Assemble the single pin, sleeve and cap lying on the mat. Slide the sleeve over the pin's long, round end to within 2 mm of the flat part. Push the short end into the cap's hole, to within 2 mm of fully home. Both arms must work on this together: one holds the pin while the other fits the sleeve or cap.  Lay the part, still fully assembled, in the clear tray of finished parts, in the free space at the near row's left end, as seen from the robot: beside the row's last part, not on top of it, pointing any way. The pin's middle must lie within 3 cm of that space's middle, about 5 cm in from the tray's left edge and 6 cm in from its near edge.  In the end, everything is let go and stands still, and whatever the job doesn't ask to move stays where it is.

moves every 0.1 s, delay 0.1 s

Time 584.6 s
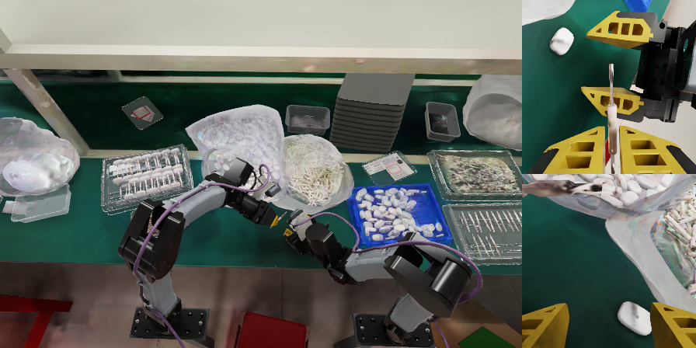C557 R524728351461551577580477556050 L511712345576561480540431440005

R529514521492538512500 L490508480484506500496
R531516519491538510500 L490509479484506500496
R533515518493532505500 L490509479484505501496
R533514516496527500500 L491508478485504502496
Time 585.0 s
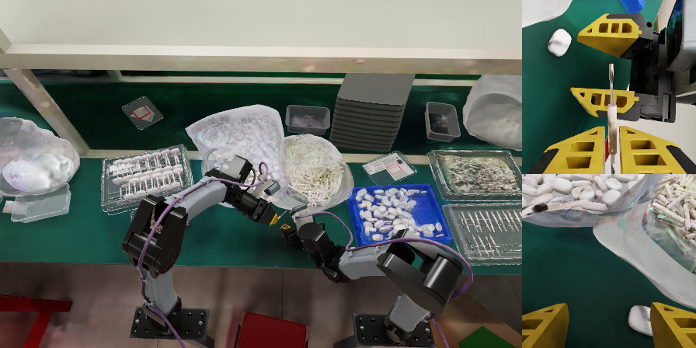C557 R522728353468551579592497539050 L511712346577559476536429440005

R533513515498522496500 L491508478486503502496
R532513514499519494500 L491508478486503502496
R531512515500518493500 L491508479486503503496
R530511515501517492500 L492508480486502503496
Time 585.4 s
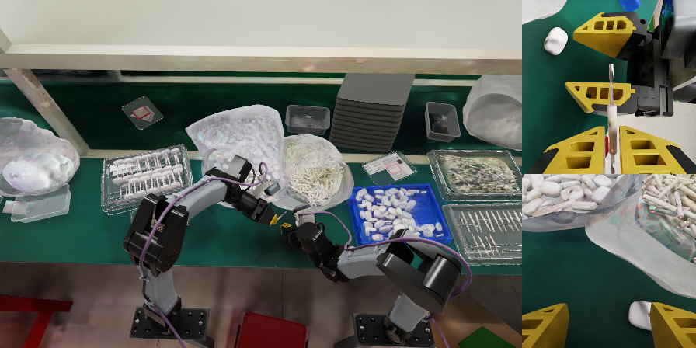C557 R523729354471553580595505531050 L510711345577558474534428440005

R528509514501515492500 L492507482488501504496
R524503511502512494500 L494503486491501503496
R519498510503510495500 L495502489493500503496
R514497508503508497500 L496502492495500503496
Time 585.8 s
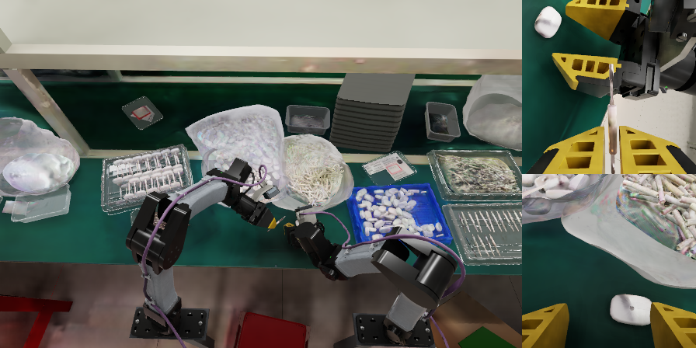C557 R526733355479556580597502524050 L509713343576557469534424445005

R509497505503505498500 L497502495496500502496
R505498503502503499500 L498501497
R503499502
hold
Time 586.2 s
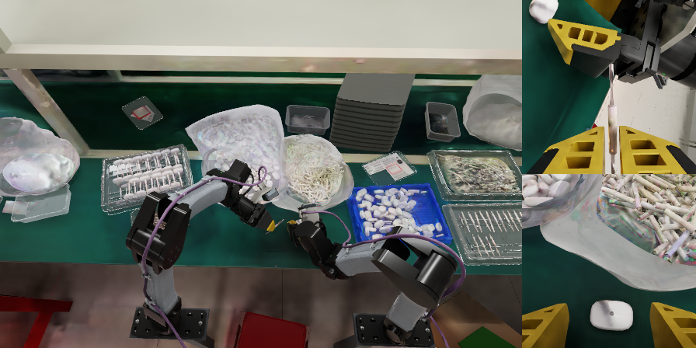C557 R530732357486555583598498517050 L508713340575557466536422449005

hold
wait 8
R499505499500502500500
R499510499500504500500
R500511498500505500500
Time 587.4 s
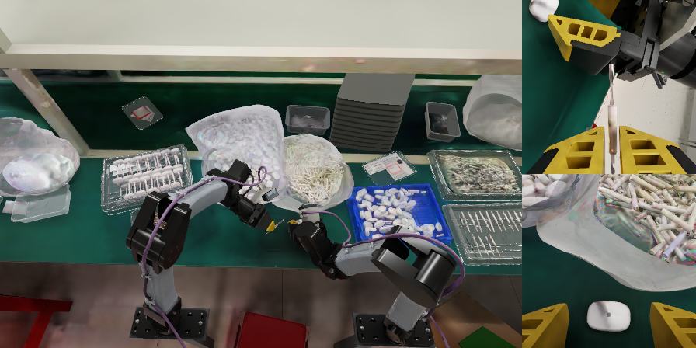C557 R531733357488555583599498516050 L508713340575557465536422449005

R500507500501505501500
R497502501503505502500
R496502501503504502500
R495504500503503502500
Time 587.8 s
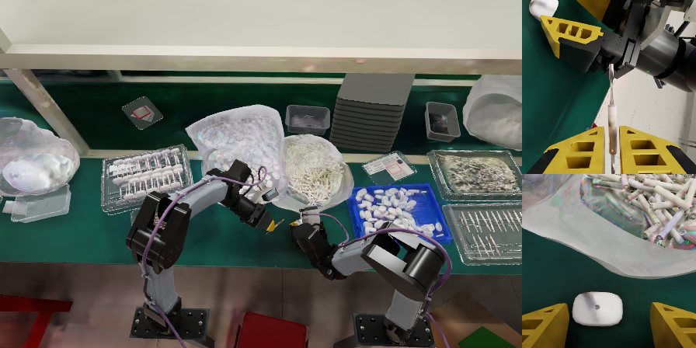C557 R532737357492556582599497512050 L508713340575557465536422449005

R496504500502503501500
R496500499502502502500
R496499498
R496499498
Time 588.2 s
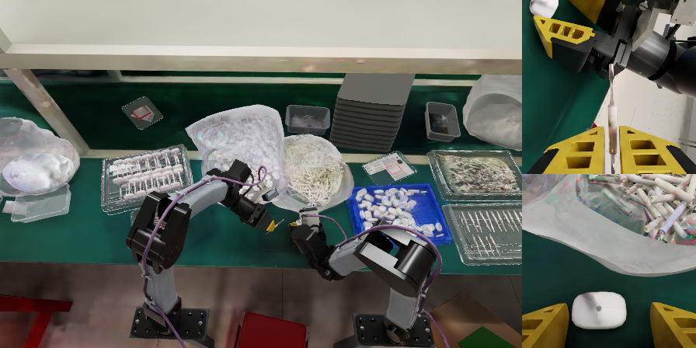C557 R532739357493555583600498509050 L508713340575557465536422449005

R496499498
R496499498
R496498497
R497498498
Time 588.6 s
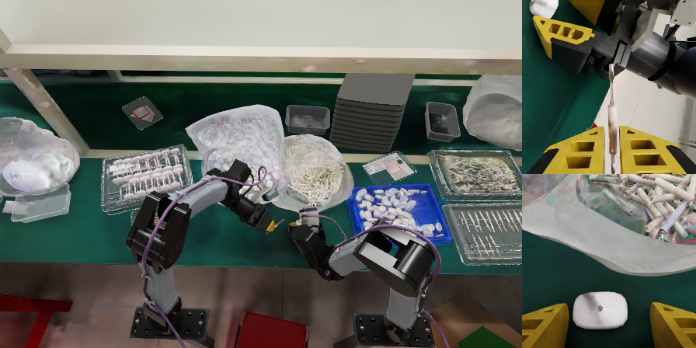C557 R532739357493555583600498509050 L508713340575557465536422449005

R498499499
hold
hold
hold
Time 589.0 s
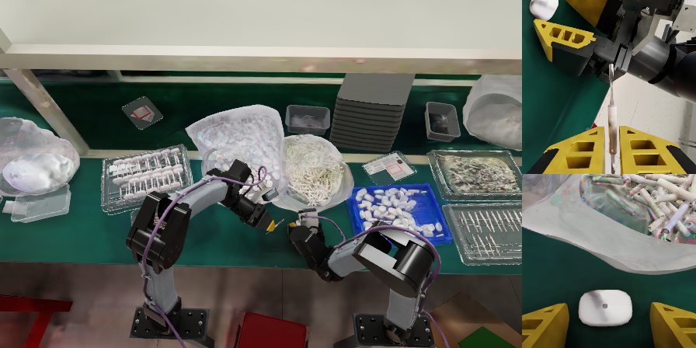C557 R531739357493554584600499509050 L508713340575557465536422449005

R499501499
R498503499
R499503499500500499460
R499502500500500499460
R501501500500500499468
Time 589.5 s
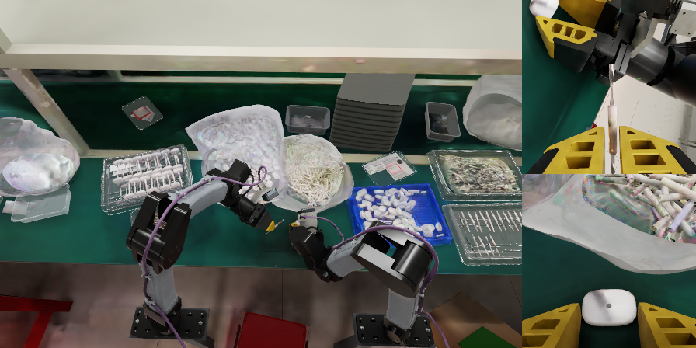C557 R531739357493554584600498509033 L508713340575557465536422449005

R501501500500500500468
R501501500500500500468
hold
hold
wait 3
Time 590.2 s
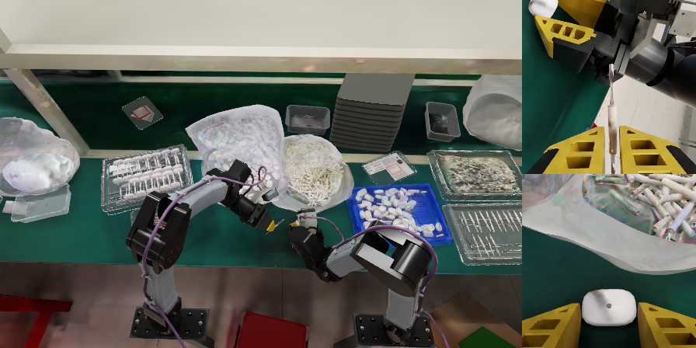C557 R530739357493554584600498509033 L508713340575557465536422449005

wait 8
R502486497500498496490
R503471495501497493490
R504469495501497493490
R504466494503494488490
R505471492504492481490
R507475489505490474490
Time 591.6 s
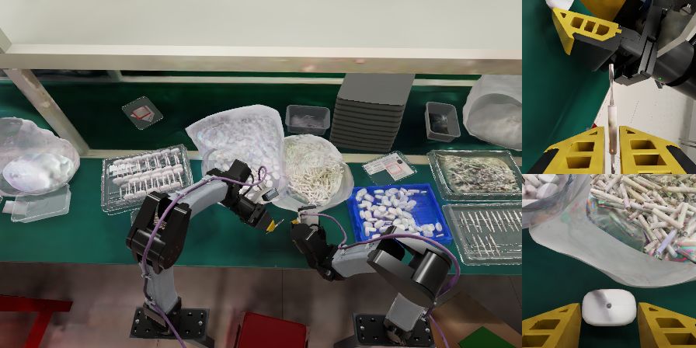C557 R531732356494553585599493512033 L508713340575557465536422449005

R507473489506489472490
R509472489507488472490
R510473488507489471490
R511475487507489471490
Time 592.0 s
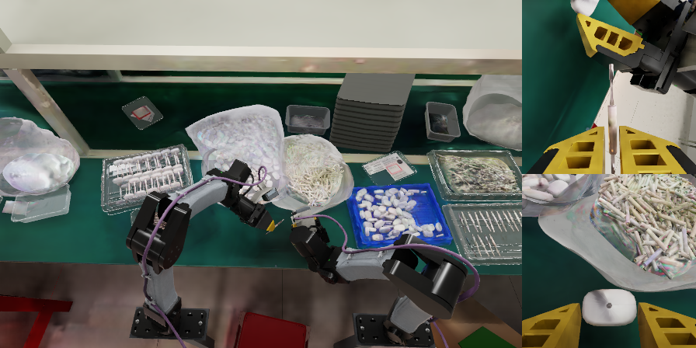C557 R532725353496550587593470522033 L508713340575557465536422449005

R513479485507489470490
R515482485506489470490
R515483486506489470490
R514483487507489470490
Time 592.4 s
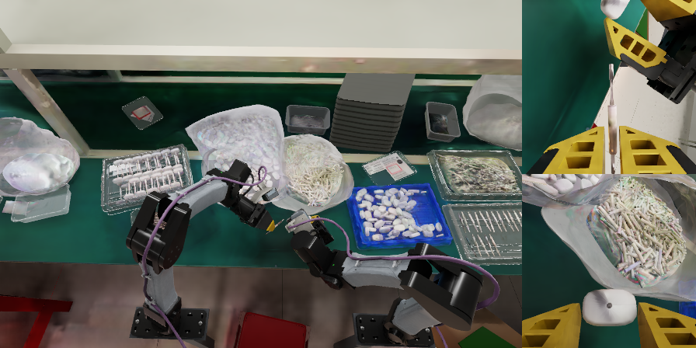C557 R533720350498545589581449528033 L508713340575557465536422449005

R513484487507489470490
R512486487507489470490
R510486488507489471490
R510487490507489471490
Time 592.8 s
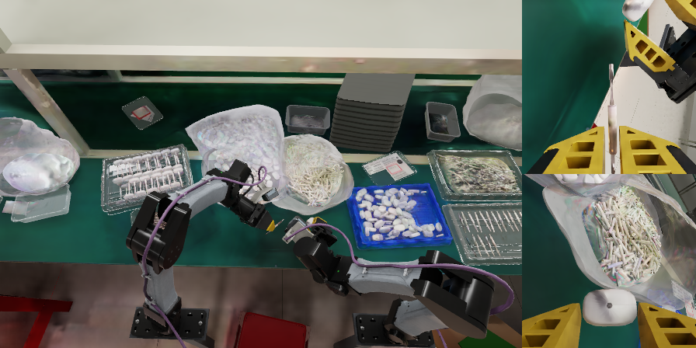C557 R536717347499541591561428533033 L508713340575557466536422449005

R509488491507489471490
R507489493508489472490
R503488495508488474490
R500488497509488475490 L508502500
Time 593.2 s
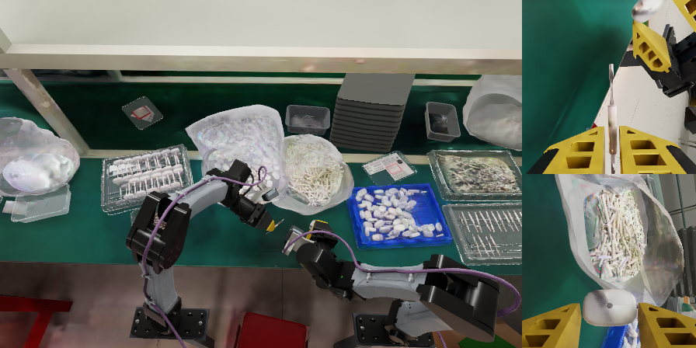C557 R538716344499537593530412536033 L508713340575557465536422449005

R498487500509488476490 L517504500
R496488502510488476490 L524506499
R494491504509488476490 L529507499
R491496508509488476490 L529506499
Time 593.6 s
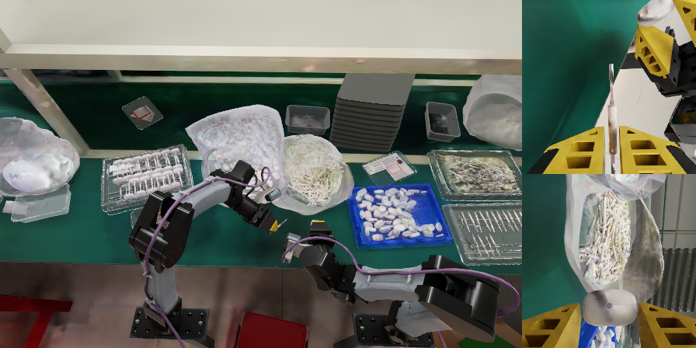C557 R538715344496532595503405532033 L512715340575556465535422449005

R489499511507490478490 L527506502
R490499510506491483490 L521504503
R490497510504494490490 L514503503
R489495511503496497490 L508502503
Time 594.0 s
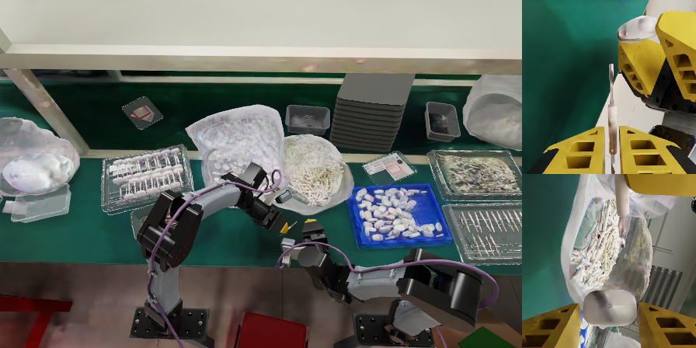C557 R536716346494528596479406527033 L518716340575556464534421449005

R488496510502497500490 L505502502
R487495511501497502490 L504503502
R486492510501497503490 L503503501
R485492511501497504490 L503503501
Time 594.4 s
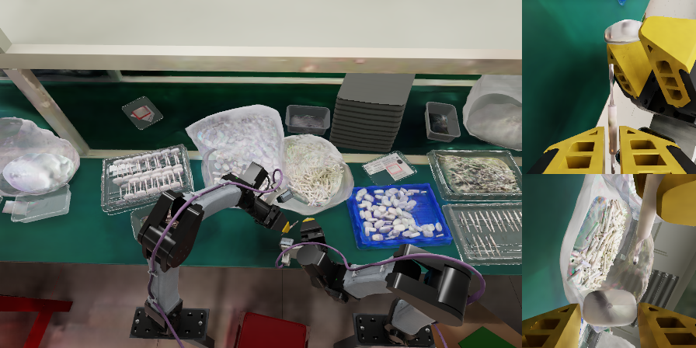C557 R535718348495528596474407526033 L519716340576555465535421450005

R485494510501497504490 L503503500
R486495509501497504490 L502502500
R488494508501497504490
R489492506501497504490
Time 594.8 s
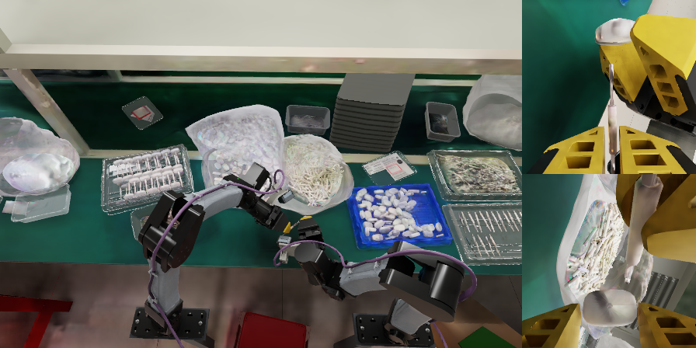C557 R534718350495527596474407525033 L520716340575556466536422450005

R489491506501497504490
R490491505501497504490
R490492505500497504490
R492493504500498503490
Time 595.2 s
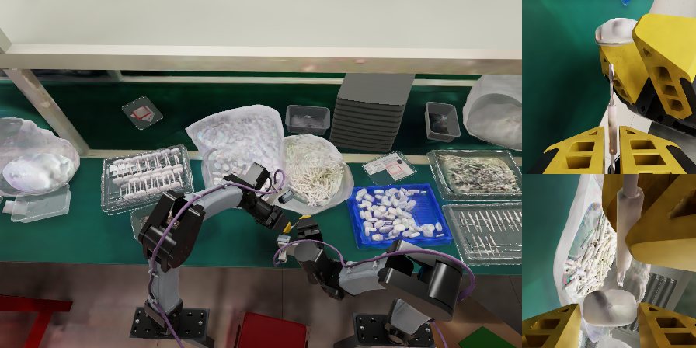C557 R533718351494527596474406525033 L520717340575557466536422449005

R495496502
R498498500
hold
hold
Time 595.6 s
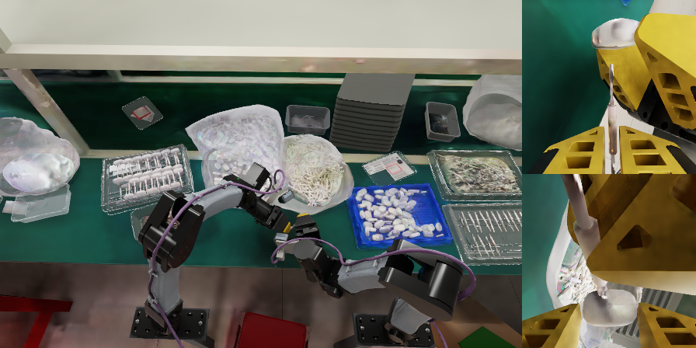C557 R531717352492527596476406524033 L520717340575557466536422449005

hold
R499500498500499500490
R496502497
R495502496500498499490
R496502497
R497502498
R497502498
R498502498
R498502498
R498502498
R498502498
R498502498
R498502499
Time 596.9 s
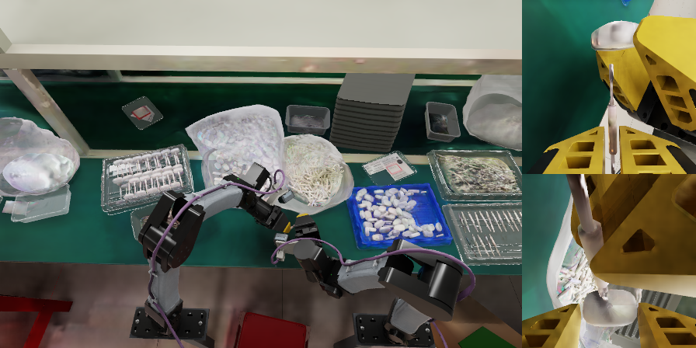C557 R531717352491527596475406524033 L520717340575557466536422449005

hold
hold
hold
hold
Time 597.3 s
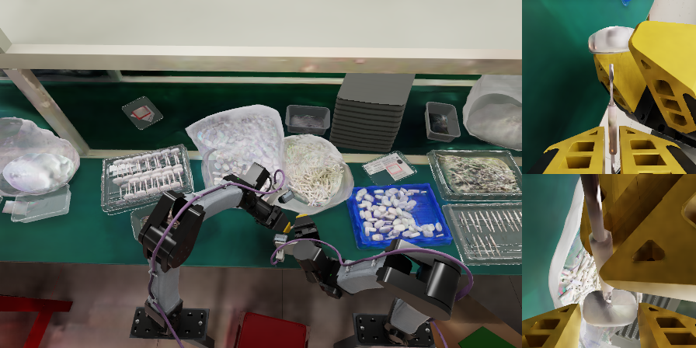C557 R530717351491527596475406524033 L520717340575557466536422449005

R496500497500499500490
R493501494500497500490
R494501495
R495500496
R497500497500498499490
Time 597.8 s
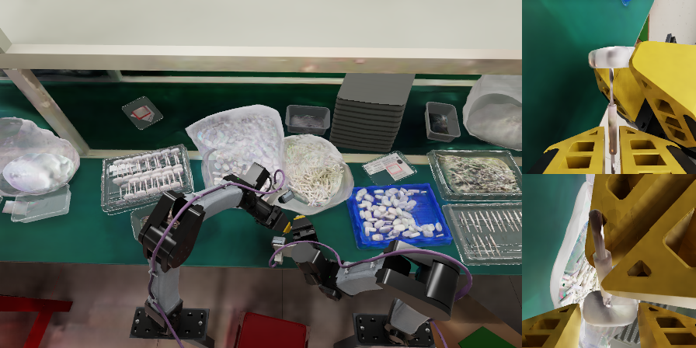C557 R528717350488527596475406523033 L520717340575557466536422449005

R496500496
R496500496500498500490
R495501495
R495501495
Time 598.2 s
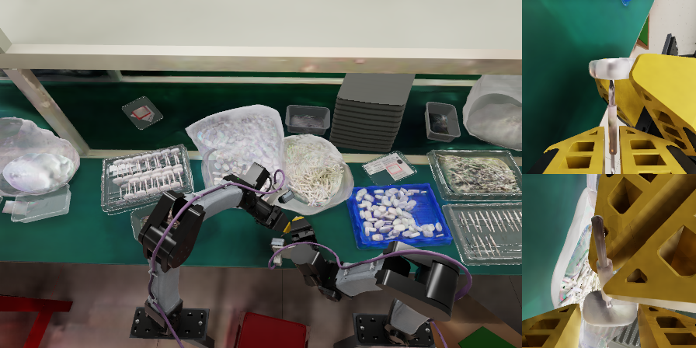C557 R527717349487527596474406523033 L520717340575557466536422449005

R495500495
R496500497
R497500497
R497500497
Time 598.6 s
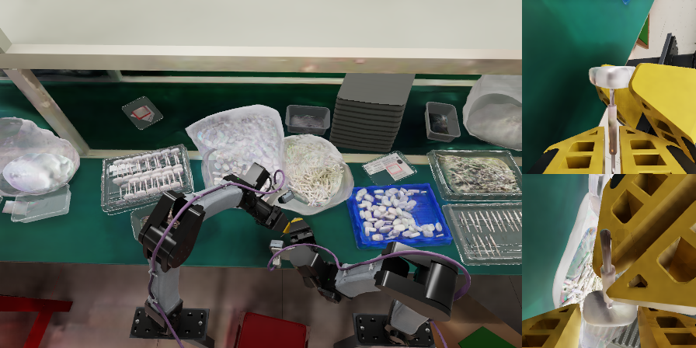C557 R526717348486527595473406522033 L520717340575557466537422450005

R497499498
R497499498
R497499498
R497500498
R497500498
R497500498
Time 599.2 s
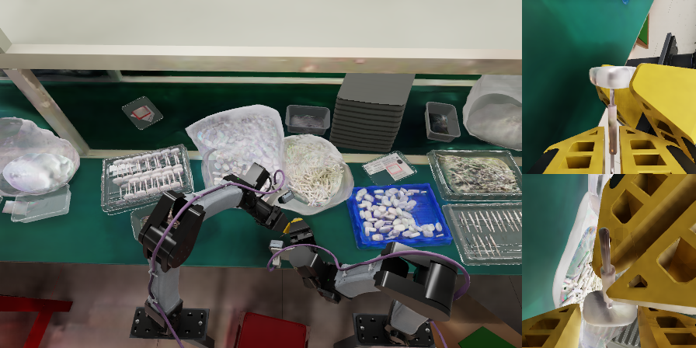C557 R526717348487526596474406522033 L520717340575557465537422450005

R497500498
R497500499
R497500499
R497500499
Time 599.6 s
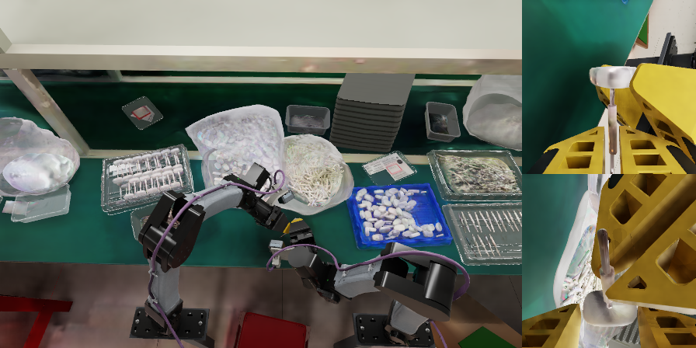C557 R526717348488526596474406522033 L520717340575557465536422450005

R498500499
R498500499
R498500499
R498500499
R498500499
R498500499
R498500499
R498500499
R498500499
R499500500
hold
R500500500500499500518
R500500500500499500518
R500500500500499500516
R504499503
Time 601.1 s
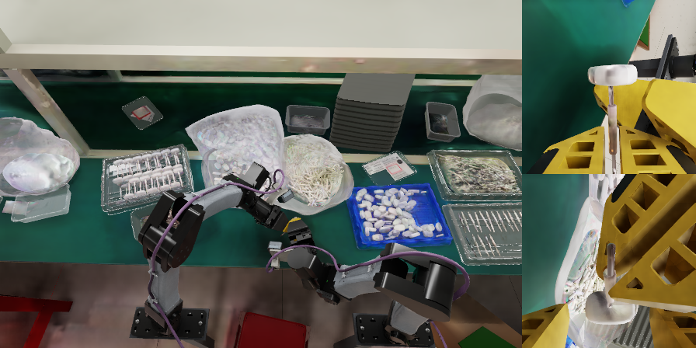C557 R525717347486527595474406522049 L520717341575557467537422449005

R505499504 L501499496
R505499503 L501499496
R510497500 L501499496
R516494496 L501499497
R528489490 L501499497
R541485486 L500500497
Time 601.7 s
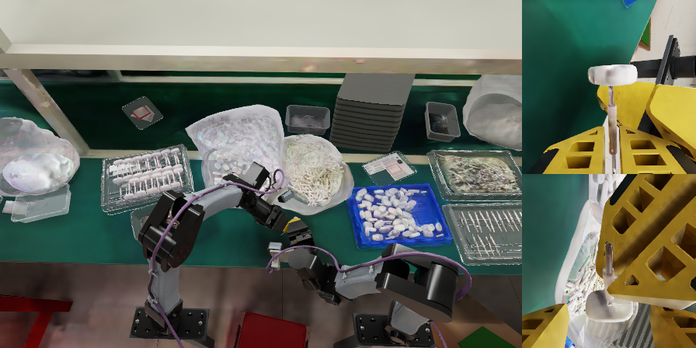C557 R525717346483527595475406522050 L520717341575557467536423448005

R538491489500504497500 L499500498
R540494501500505495500 L486492496499495504496
R542498511499505493500 L474483493500491507496
R541501512498505492500 L472482491500491508496
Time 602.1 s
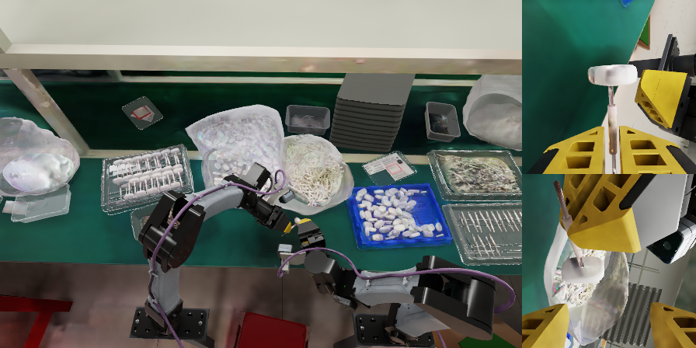C557 R531710343479524595479404520050 L520716340575557467537422449005

R545496515499506493500 L462481494502487512496
R544495516498504493500 L454486500503483516496
R540500512498504492500 L457498498500484517496
R529506505497504492500 L453501500499484518496
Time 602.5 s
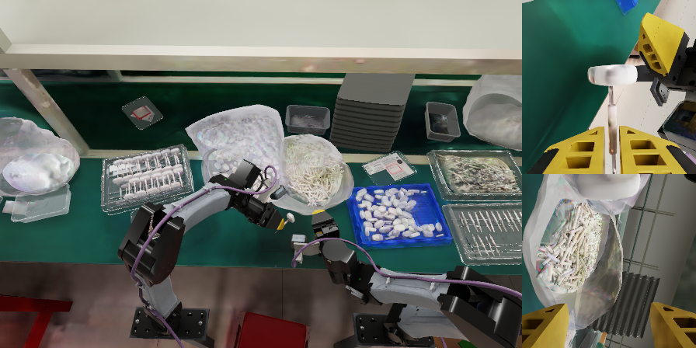C557 R539705348481523595479404519050 L515709340576561476542426448005

R517514498496502492500 L449503501499484518496
R515517497496503492500 L447504501499484518496
R516514498497504494500 L444502501499484518496
R517512499498505495500 L444502501499484518496
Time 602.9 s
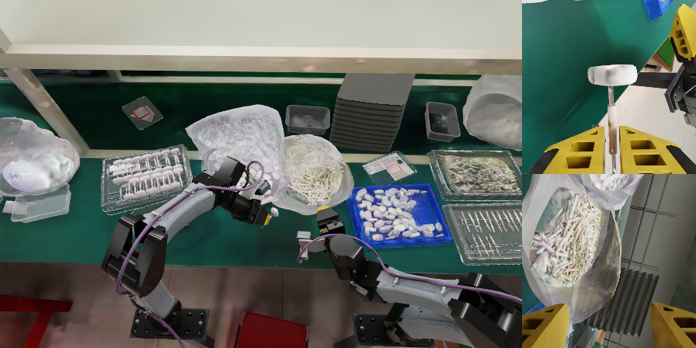C557 R543704350481524595477405520050 L503706344571570489559433454005

R518512499498506495500 L441504501499484519496
R515509499499505496500 L439505502499484519496
R511504501500505497500 L438506501499486518496
R509499502501504499500 L439506501499487518496
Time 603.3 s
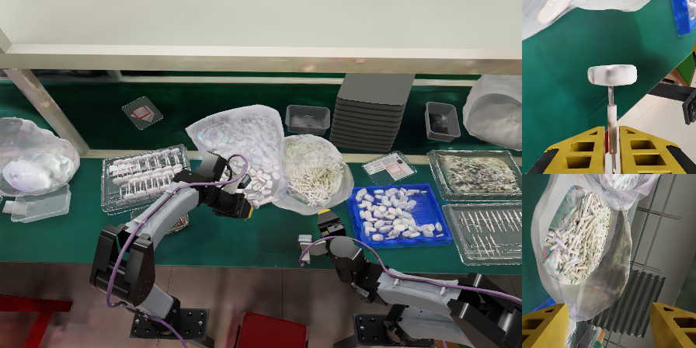C557 R544707348481527594474406522050 L489705349563577501572442463005

R507498502501504499500 L453505497499491515496
R505498502501503500500 L454503497500492514496
R503499501 L452500500501492514496
L444499504502490515496
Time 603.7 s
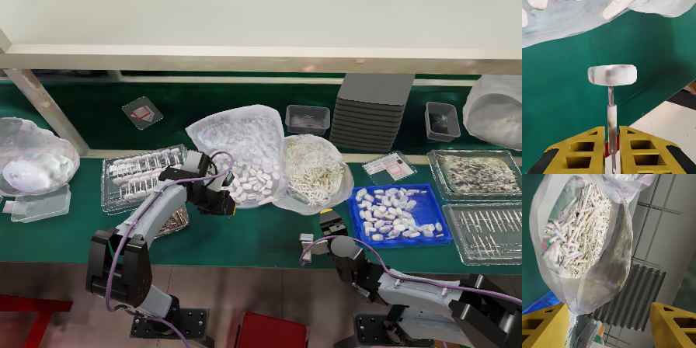C557 R546707349485527595474406522050 L477706352555583507581449471005

L455498501502492513496
L457496502503493513496
L455495503503492514496
L447494507503490515496
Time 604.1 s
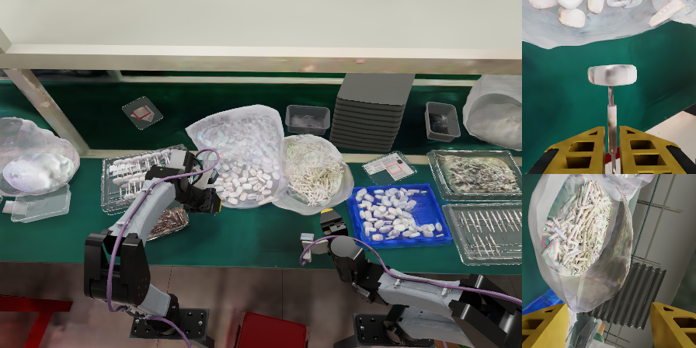C557 R546707349485527595474406522050 L467707355549587512586455477005

L456494504502492513496
L456496503502493513496
L454498502501493514496
L446500505501491515496
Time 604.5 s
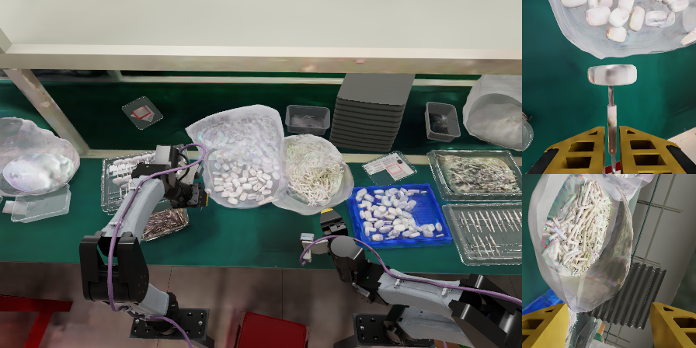C557 R546707349485527595474406522050 L456706360541589519591462484005

L456500502500492513496
L457502502499493513496
L455505503498492513496
L447506507498490514496
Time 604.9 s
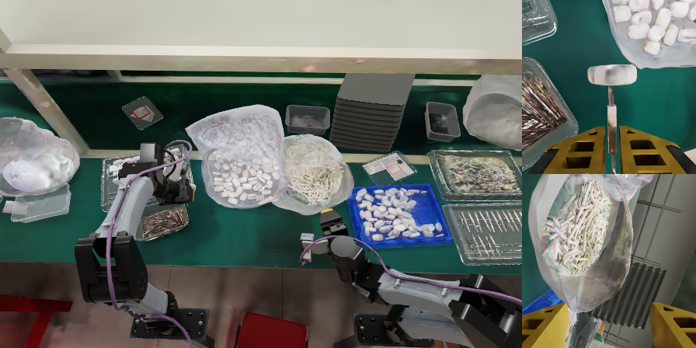C557 R546707349485527595474406522050 L444706364532591526595470491005

L456506503498492513496
L456506503498492513496
L454505505499491514496
L445505509500489515496
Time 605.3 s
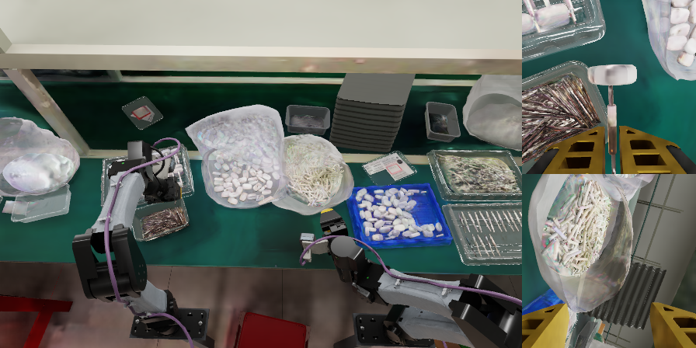C557 R546707349485527595474406522050 L433707367523593528597476499005

L454504507500491513496
L454504508501491514496
L452504510501491515496
L444505512502489516496
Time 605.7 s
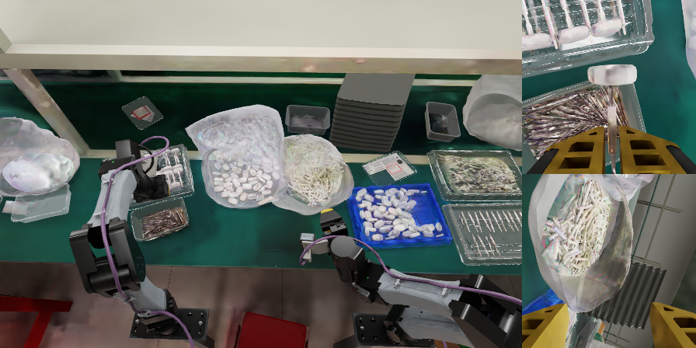C557 R546707349485527595474406522050 L423709370514594530598483508005

L452503510501491514496
L452504508501491514496
L450504509501492514496
L443505510501491514496
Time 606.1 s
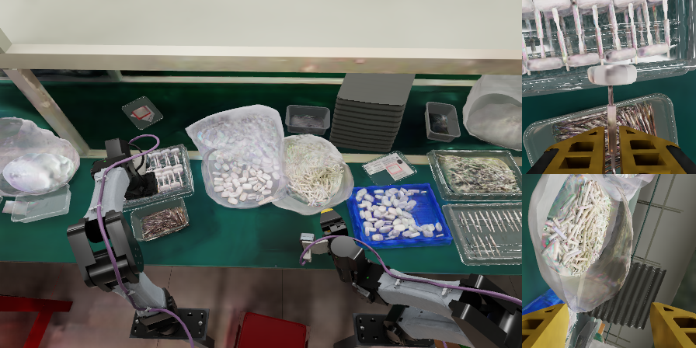C557 R546707349485527595474406522050 L412711374505594533598489515005

L452504507501492512496
L452504506500495510496
L451505506500497509496
L446507507500498508496
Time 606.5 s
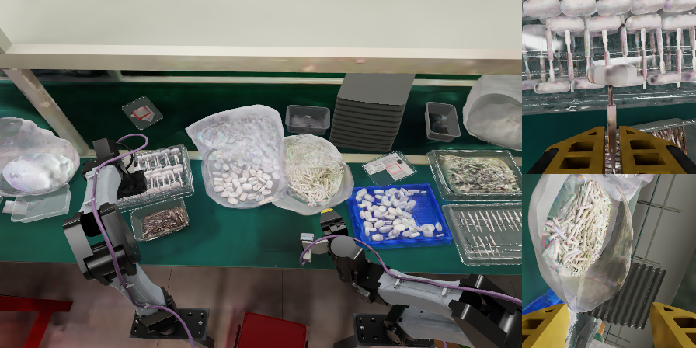C557 R546707349485527595474406522050 L400713378498594534598494521005

L455507503499498507496
L463507500498500506496
L469505500499500505496
L470505499499500505496
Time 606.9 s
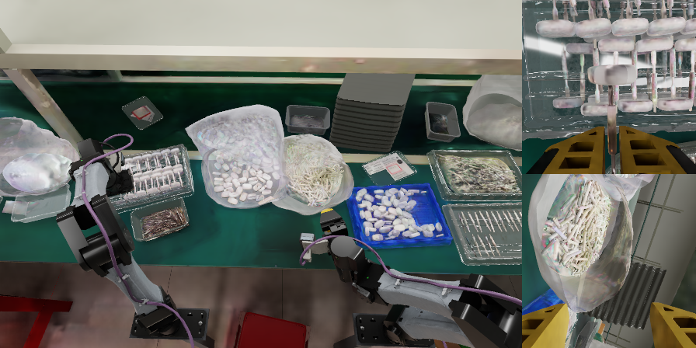C557 R546707349485527595474406522050 L389716380495594534597497523005

L472506498499500504496
L477505498499500504496
L480504499499500503496
L482503499500500503496
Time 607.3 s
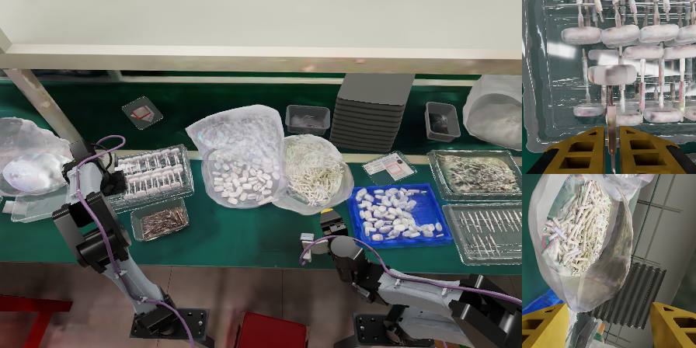C557 R546707349485527595474406522050 L383718380494594534597498522005

L482503499500500503496
L482504498499499503496
L482504498499499503496
L484503498499499503496
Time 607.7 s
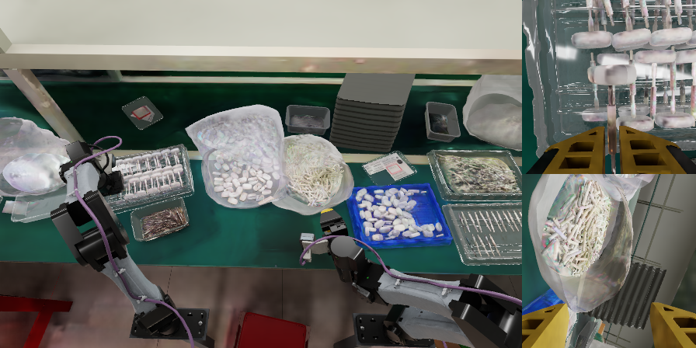C557 R546707349485527595474406522050 L380719381494594534598498522005

L487501497
L489500497
L490500497
L491501497
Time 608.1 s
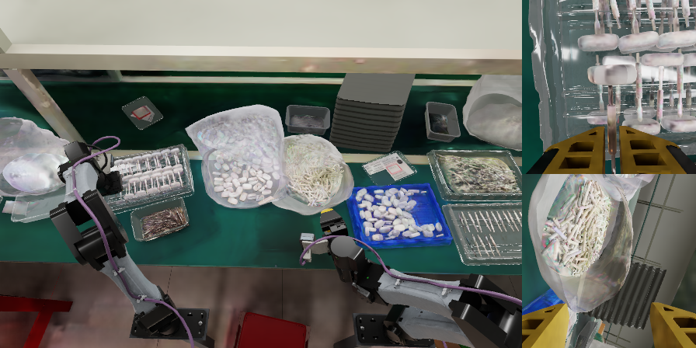C557 R546707349485527595474406522050 L379719381494594534598499522005

L490501497
L491501497
L493501498
L496500498
L497500499
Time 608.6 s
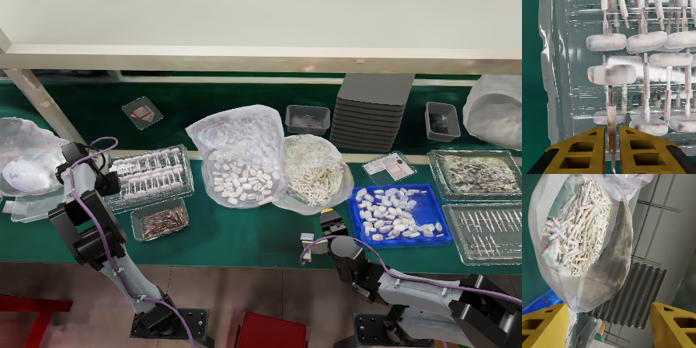C557 R546707349485527595474406522050 L377719381493594534597499522005

L498500499
hold
hold
hold
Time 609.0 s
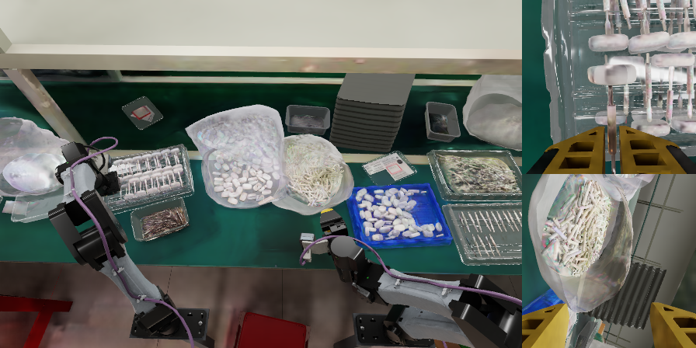C557 R546707349485527595474406522050 L377719381492594534597500522005

hold
hold
hold
L499504505
L498508510
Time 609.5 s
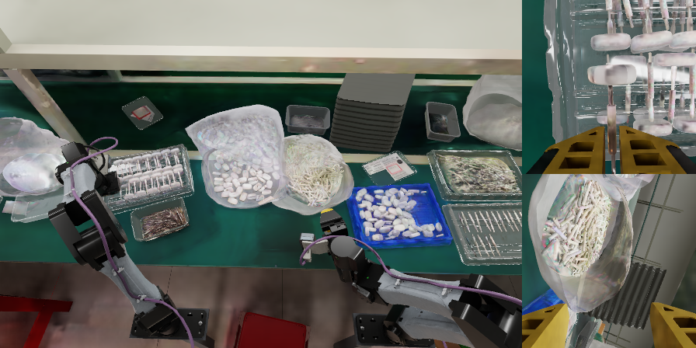C557 R546707349485527595474406522050 L377719380492594534597501523005

L498512509
L500514506
L501513502
L502513500
